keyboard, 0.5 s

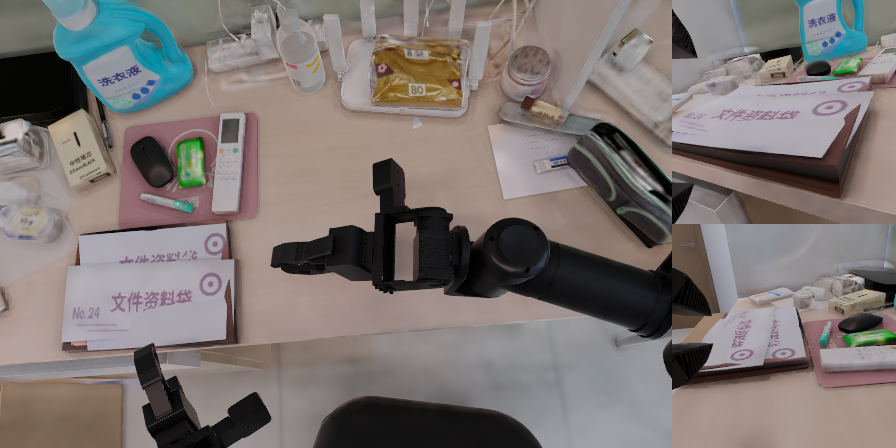R -179 747 180, -92 40 5, 40 92 -7, 23. L -394 811 48, -50 41 76, 2 88 -47, 94. Camera 882, -13 95 30, 99 13 0

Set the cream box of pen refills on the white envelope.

R> d45 r15 w2 i2 e3 l1
